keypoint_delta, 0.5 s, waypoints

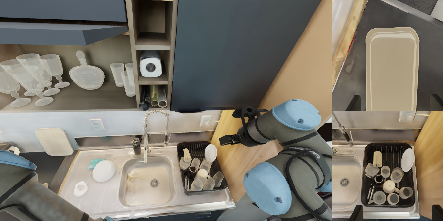R 304 463 361, -1 90 44, 99 -4 10, 88. L -822 968 312, 0 100 0, -86 0 -51, 88. Camera 1183, 2 63 78, 100 -4 0

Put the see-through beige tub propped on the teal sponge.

L502552501501500505497500494
